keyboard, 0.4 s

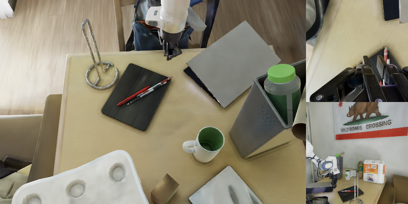R 56 870 651, -4 100 -2, 48 0 -88, 19. Camera 974, 0 89 46, 100 0 0

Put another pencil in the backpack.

> a3 f14 s21 k1 q1 j1
